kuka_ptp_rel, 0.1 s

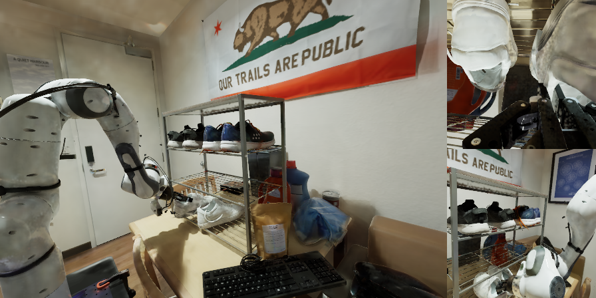R joints -13 12 37 -140 -125 137 140, 569 172 149, 85 -16 -50, 15 99 -7, 11. Camera 86 -651 527, 67 73 -12, 73 -68 -7

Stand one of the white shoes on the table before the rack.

PTP_REL {A1 0.43, A2 -2.48, A3 0.88, A4 -1.56, A5 3.34, A6 0.38, A7 -4.11}
GRIP(0.0)
